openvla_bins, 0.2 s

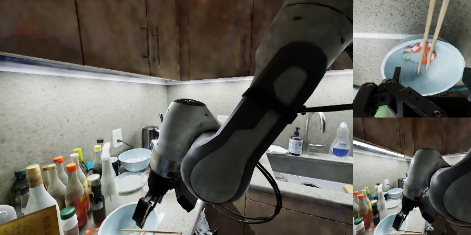R -78 276 411, -30 90 30, -41 16 -90, 87. Camera 488, -3 -99 -17

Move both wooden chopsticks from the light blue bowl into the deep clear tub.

122 143 132 128 127 127 132
